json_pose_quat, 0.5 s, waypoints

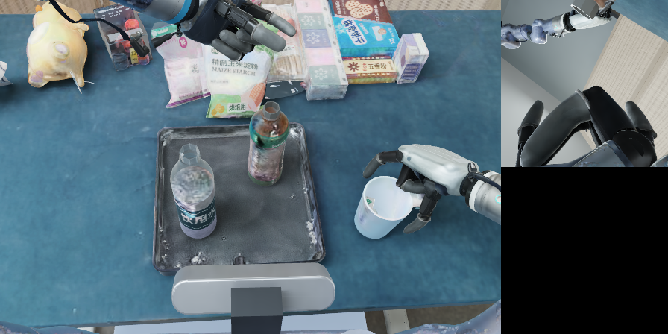R 284 -234 88, -31 64 -71, 90 44 0, 97, tips -36 70 128, -54 157 130, -39 71 72, -53 67 67, -67 70 56. L 435 -58 290, -30 -95 0, 81 -25 -53, 95, tips 19 70 136, 35 155 143, 40 64 97, 48 68 75, 62 72 65. Camera -28 18 715, 52 -5 -85, -3 -100 4
{"right": {"position": [0.284, -0.234, 0.088], "rotation": [0.323, -0.491, -0.783, -0.203], "gripper": 0.097, "thumb": [-0.036, 0.070, 0.128], "index": [-0.054, 0.157, 0.130], "middle": [-0.039, 0.071, 0.072], "ring": [-0.053, 0.067, 0.067], "little": [-0.067, 0.070, 0.056]}, "left": {"position": [0.435, -0.058, 0.290], "rotation": [0.244, 0.432, 0.559, -0.664], "gripper": 0.095, "thumb": [0.019, 0.070, 0.136], "index": [0.035, 0.155, 0.143], "middle": [0.040, 0.064, 0.097], "ring": [0.048, 0.068, 0.075], "little": [0.062, 0.072, 0.065]}}

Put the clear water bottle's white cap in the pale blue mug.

{"right": {"position": [0.303, -0.273, 0.149], "rotation": [0.323, -0.490, -0.784, -0.204], "gripper": 0.102}, "left": {"gripper": 0.102, "thumb": [0.019, 0.070, 0.135]}}
